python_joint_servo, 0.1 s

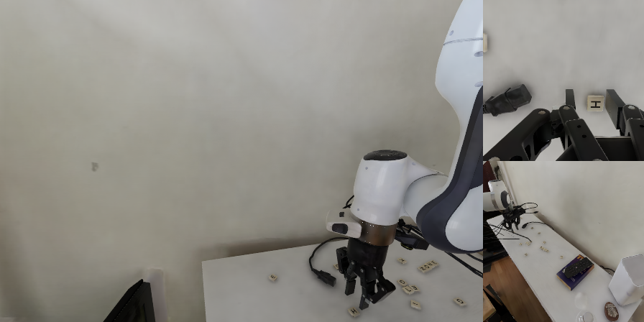R joints 4 41 6 -134 -46 175 -36, 433 143 32, 1 2 -100, -100 -1 -1, 37. Camera 129 547 494, 89 -34 -29, -36 -93 0
arm.servo_j([0.070, 0.718, 0.099, -2.331, -0.794, 3.055, -0.627])
arm.gripper.move(0.037)

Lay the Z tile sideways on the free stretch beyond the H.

arm.servo_j([-0.064, 0.646, 0.135, -2.399, -0.788, 3.019, -0.734])
